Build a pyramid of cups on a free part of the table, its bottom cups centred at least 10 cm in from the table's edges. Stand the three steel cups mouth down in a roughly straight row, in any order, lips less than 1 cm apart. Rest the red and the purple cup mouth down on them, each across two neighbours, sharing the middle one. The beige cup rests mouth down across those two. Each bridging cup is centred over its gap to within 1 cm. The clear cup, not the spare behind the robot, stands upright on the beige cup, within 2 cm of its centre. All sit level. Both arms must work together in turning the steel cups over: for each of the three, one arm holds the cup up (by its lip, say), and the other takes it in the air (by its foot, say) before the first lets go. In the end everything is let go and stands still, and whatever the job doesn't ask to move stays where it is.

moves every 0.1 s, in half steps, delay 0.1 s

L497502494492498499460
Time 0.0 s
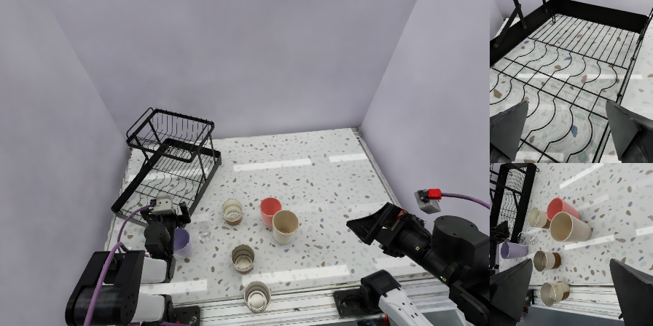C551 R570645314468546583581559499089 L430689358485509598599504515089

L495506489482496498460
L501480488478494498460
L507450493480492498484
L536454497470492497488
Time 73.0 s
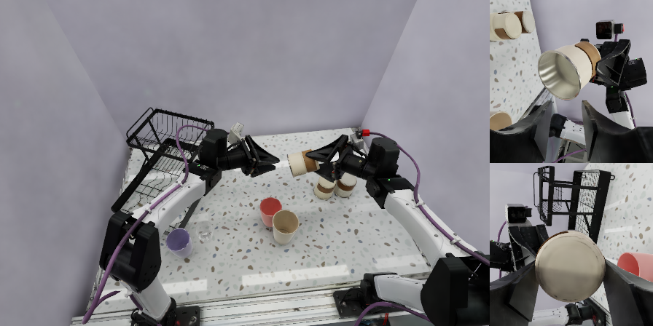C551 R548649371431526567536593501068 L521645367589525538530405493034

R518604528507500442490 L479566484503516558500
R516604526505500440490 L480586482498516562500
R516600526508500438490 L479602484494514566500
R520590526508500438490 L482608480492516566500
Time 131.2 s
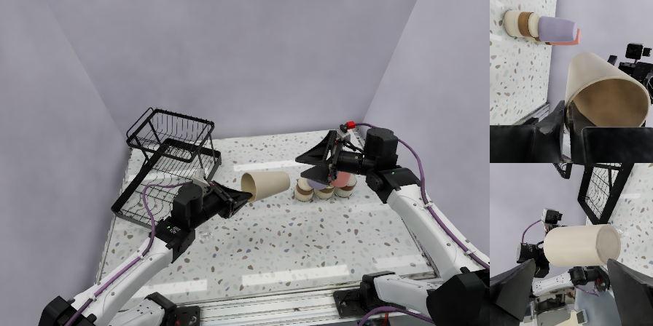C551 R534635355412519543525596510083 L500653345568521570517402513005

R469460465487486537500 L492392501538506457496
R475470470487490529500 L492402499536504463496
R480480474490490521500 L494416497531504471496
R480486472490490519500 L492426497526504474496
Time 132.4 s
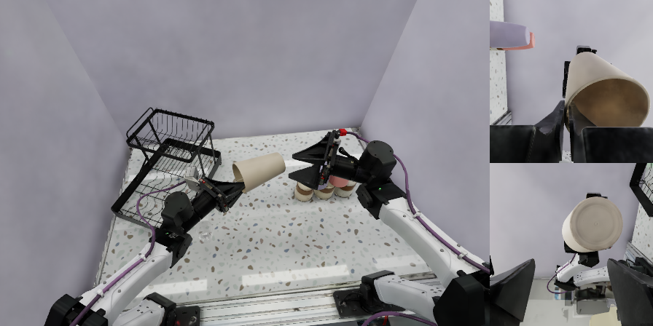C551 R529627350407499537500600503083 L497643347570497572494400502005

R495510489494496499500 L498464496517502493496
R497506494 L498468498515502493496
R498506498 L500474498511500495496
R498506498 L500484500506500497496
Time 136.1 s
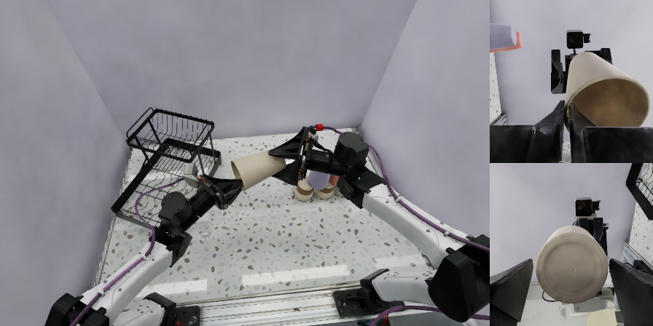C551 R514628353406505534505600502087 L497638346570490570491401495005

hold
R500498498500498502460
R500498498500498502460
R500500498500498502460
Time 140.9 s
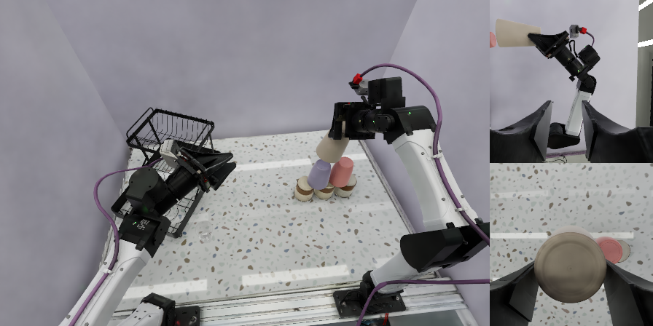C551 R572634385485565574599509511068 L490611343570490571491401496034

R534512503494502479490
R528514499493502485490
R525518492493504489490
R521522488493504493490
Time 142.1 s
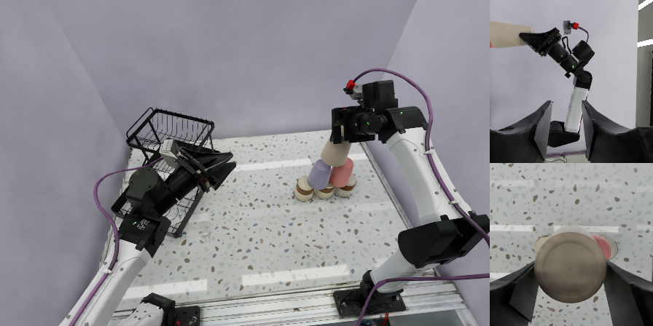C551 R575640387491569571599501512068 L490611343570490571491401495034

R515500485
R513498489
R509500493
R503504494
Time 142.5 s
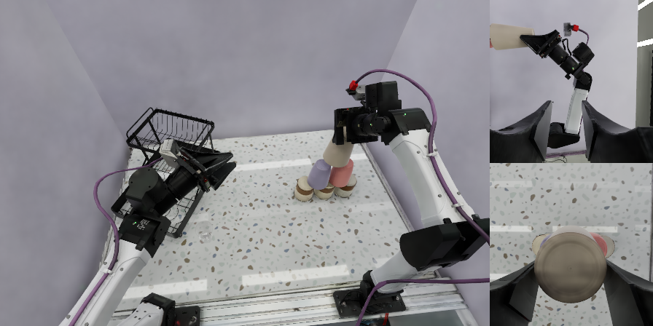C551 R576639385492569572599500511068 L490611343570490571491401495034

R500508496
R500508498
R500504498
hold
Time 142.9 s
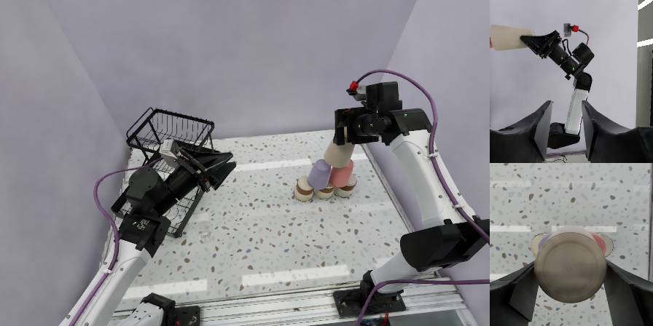C551 R577640385492569572599500511068 L490611343570490571491401495034

hold
hold
hold
hold
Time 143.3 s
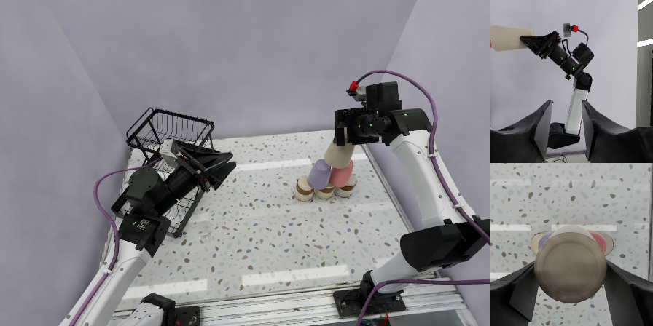C551 R577640385492570571599500511068 L490611343570490571491401495034

hold
R497500510504500500507
R496500518510500503500
R499508514508500501500
R499514510506500501500
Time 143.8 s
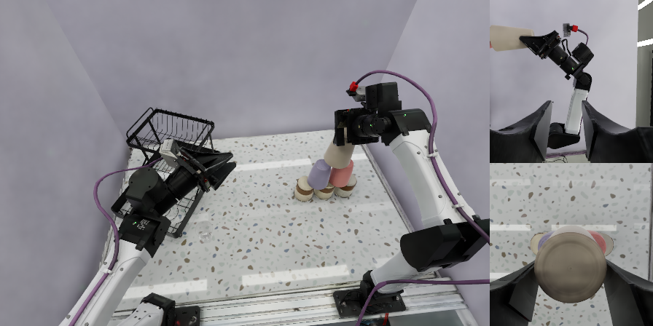C551 R577642385492570571599500511068 L490611343570490571491401495034

R501510506
R504504504508500501500
R504496504508500501500
R503496506508500501500
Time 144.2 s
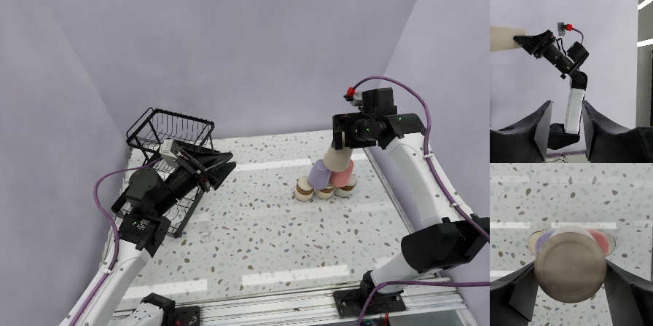C551 R577645385493571570599500511068 L490611343570490571491401495034

R501498506506500501500
R502504502
R502506500504500500500
R502504500
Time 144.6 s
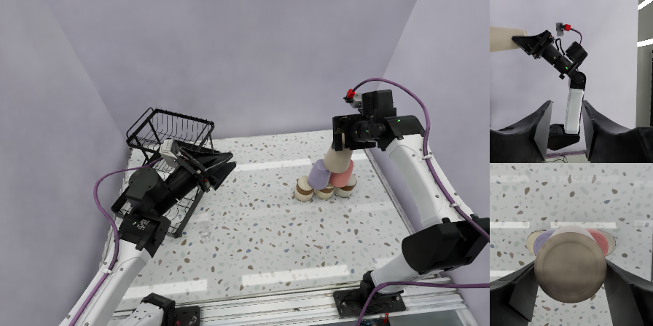C551 R577647385493571570599499511068 L490611343570490571491401495034

R502502500502500500500
hold
hold
hold
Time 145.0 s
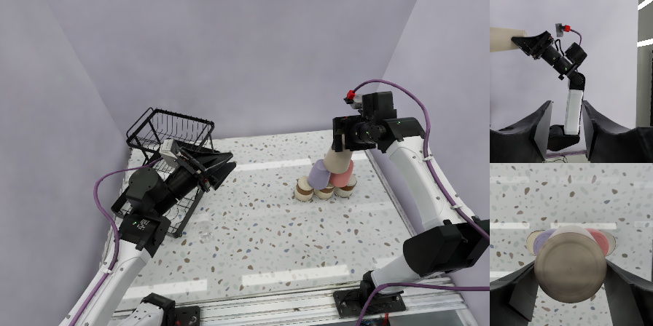C551 R577647385493571570599499511068 L490611343570490571491401495034

hold
R502502502502500500520
R500502502502500500520
R500502502502500500516
hold
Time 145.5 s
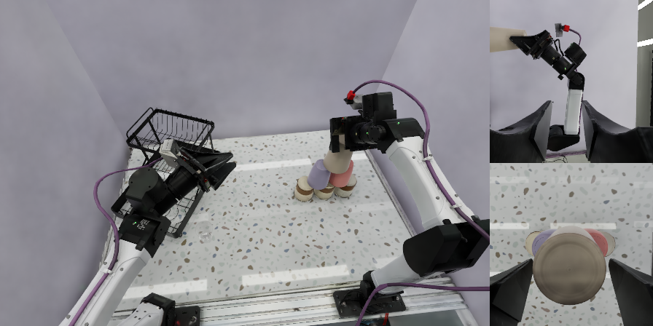C551 R578648385493571570599499511087 L490611343570490571491401495034

R498494500
R498496498
hold
R499506490494500499500
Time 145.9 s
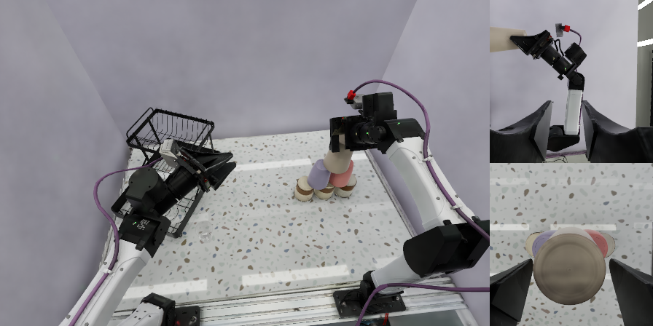C551 R577647385493570571599499511087 L490611343570490571491401495034

R502514482488500499500
R502502476488500499500
R503488470486500499500
R501448462488500499500
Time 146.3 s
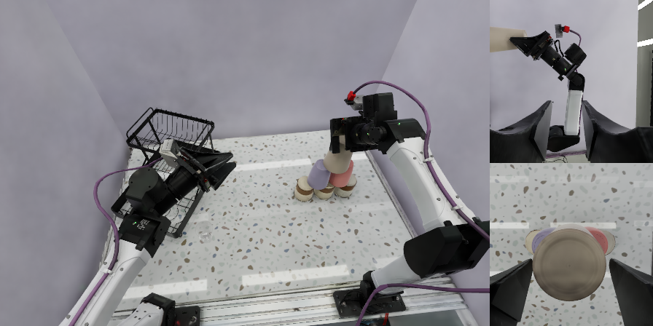C551 R578648383493572570599499511087 L490611343570490571491401495034

R502408458492500499500
R497388466500500502500
R491398467498500504500
R460456474499494506500
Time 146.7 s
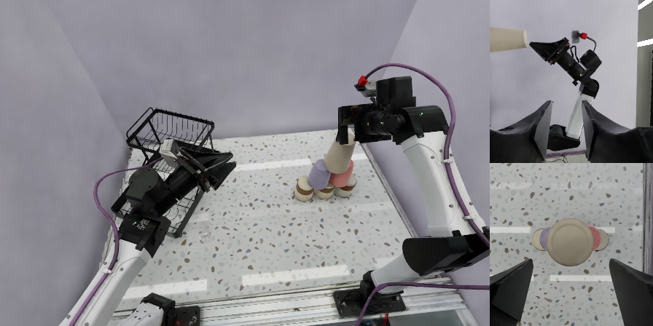C551 R578630379493567574599499511087 L490611343570490571491401495034

R431498484503486506500
R433530488499486506500
R429532485505484507500
R433522488511486509500
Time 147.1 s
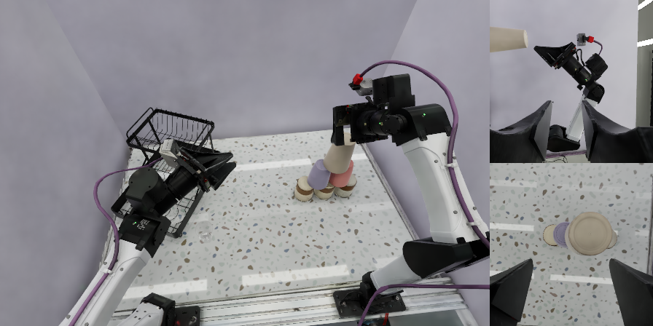C551 R570629376486567573598500518087 L490611343570490571491401495034

R422532479511482509500
R435516486509486509500
R437518490509488509500
R434524492509488509500
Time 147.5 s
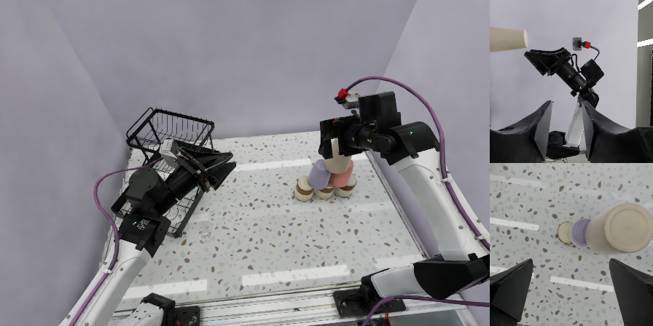C551 R562633371479564574596501526087 L490611343570490571491401495034

R421542481507484509500
R435528484505486507500
R437522486507488509500
R435522488509488509500
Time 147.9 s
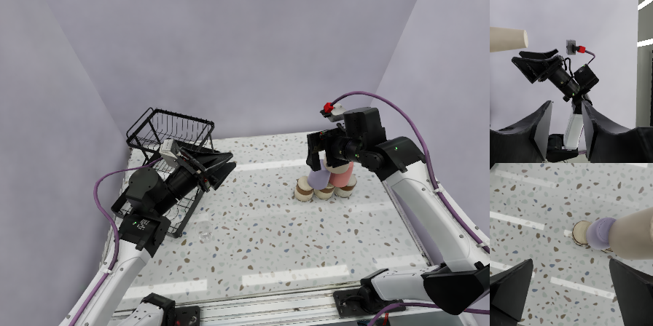C551 R553640367471562573594503535087 L490611343570490571491401495034

R420538479507484509500
R435528484505486507500
R435522488507488509500
R435524486509488509500
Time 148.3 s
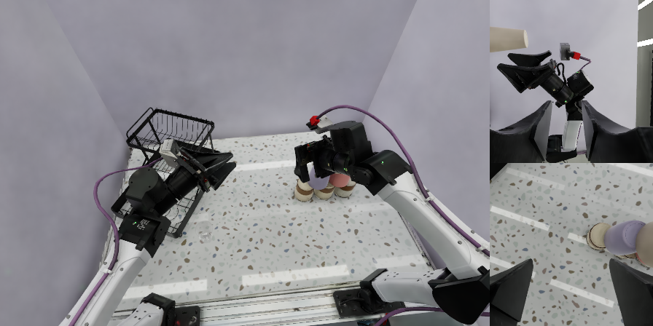C551 R544645364464560571590503543087 L490611343570490571491401495034

R420536475509484509500
R436526480505486509500
R435522486507488509500
R433522488507488509500
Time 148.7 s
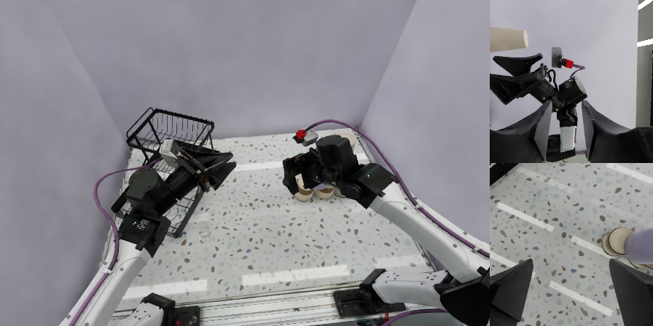C551 R535651359456558569586503551087 L490611343570490571491401495034

R420538477507484509500
R434530480503486508500
R433528482505488509500
R429526483507486509500
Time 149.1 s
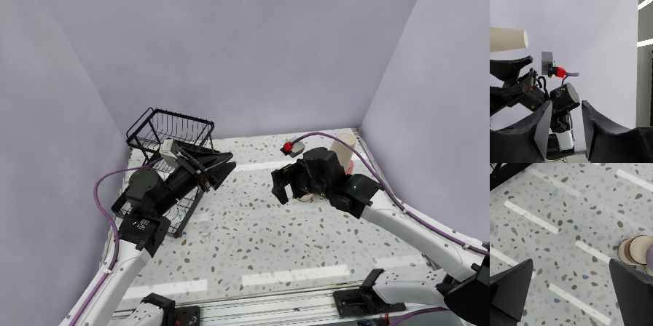C551 R526657356449555567581503559087 L490611343570490571491401495034

R414538474507482509500
R432534480503486506500
R431538486506486505500
R429540485506486505500
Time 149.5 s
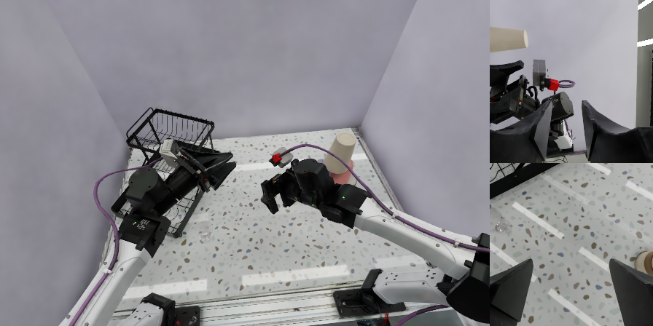C551 R516661351442551564575503566087 L490611343570490571491401495034

R414552474508480505500
R432544480504484502500
R432540480504484504500
R430534480505482507500
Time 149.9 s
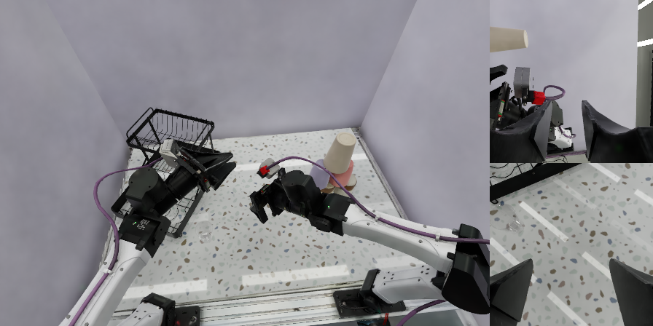C551 R508667348436548559569503572087 L490611343570490571491401495034

R415544466505476507500
R427546467504478502500
R425548467504478502500
R423542467503478506500
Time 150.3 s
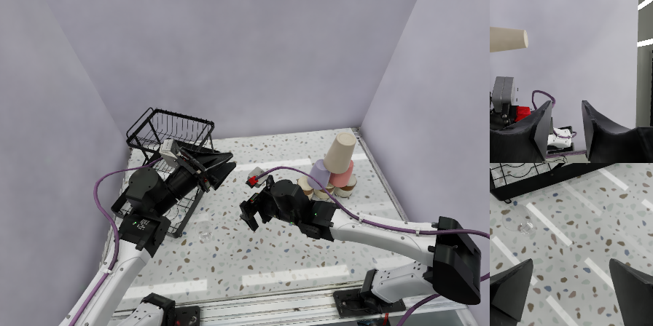C551 R499672344430546555563503577087 L490611343570490571491401495034

R411548462505476507500
R429544465502478504500
R427546465504478504500
R425542465503478506500
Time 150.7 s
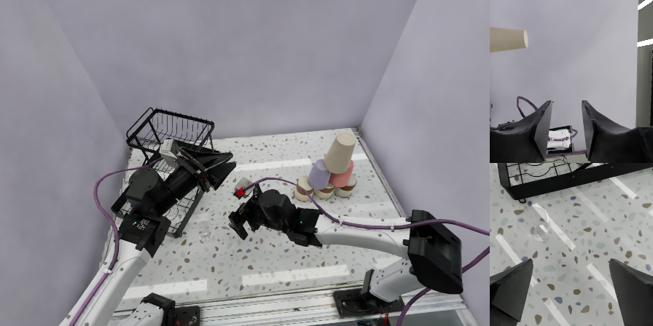C551 R490677340425543550557502582087 L490611343570490571491401495034

R415546460505476507500
R431544464504478504500
R441538468504482502500
R448528477504486504500
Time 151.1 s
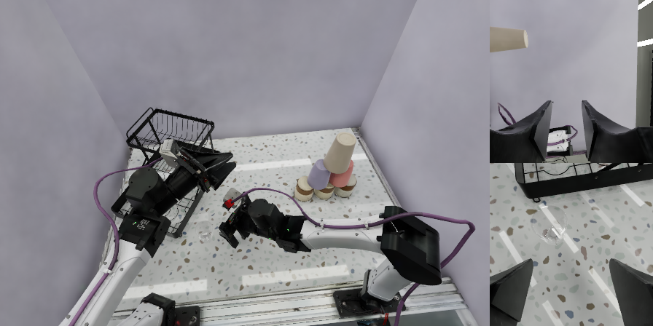C551 R481684336421541545549501587087 L490611343570490571491401495034

R448530477502486502500
R450536475500486500500
R454528480500488500500
R455514482502488504500
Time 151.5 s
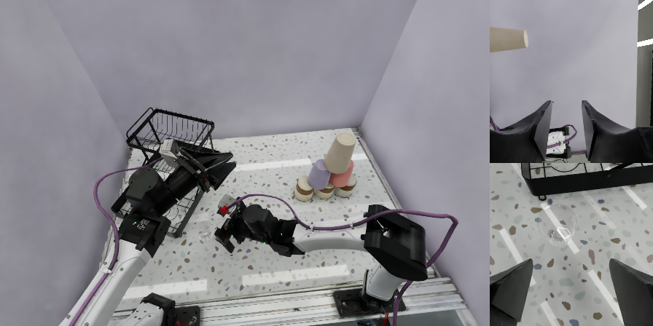C551 R478689334420542543547500588087 L490611343570490571491401495034

R459502484501490506500
R461500488501492506500
R461502492500492504500
R460508494500494502500
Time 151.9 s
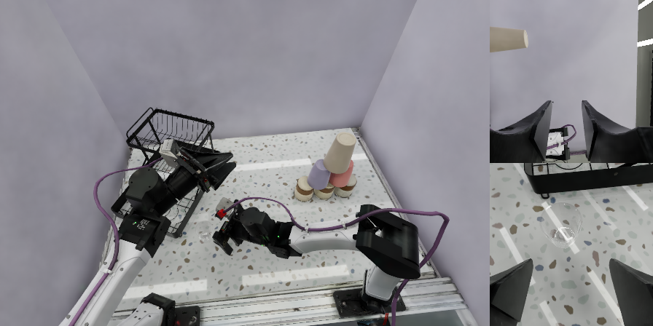C551 R476691334419541542546499589087 L490611343570490571491401495034

R460510494500494502500
R465508493500494502500
R467502491500494504500
R469496491500494504500
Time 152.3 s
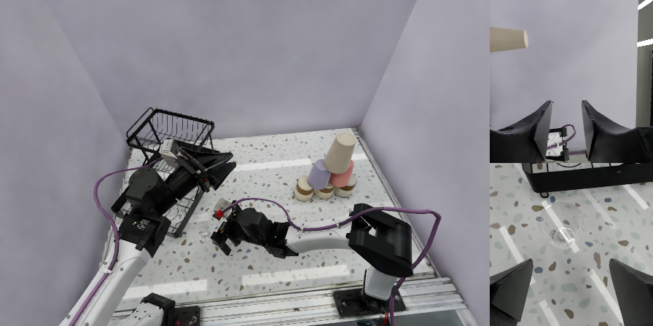C551 R475693334420542542545499589087 L490611343570490571491401495034

R469492491500494504500
R469494491500494504500
R471496491500494504500
R477500492500494502500
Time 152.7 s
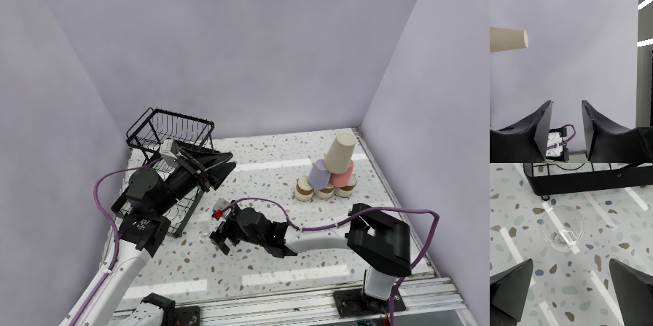C551 R472692334419541541545499589087 L490611343570490571491401495034

R487502493
R494500495
R496496498
hold
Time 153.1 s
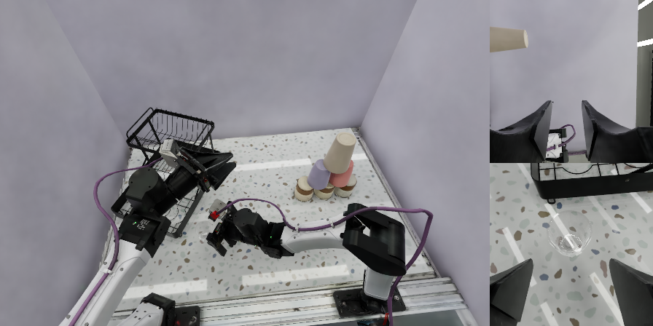C551 R471693333418541539543500590087 L490611343570490571491401495034

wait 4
R502500502
R502500502500502502500
R494512503
R483524507
R475538510
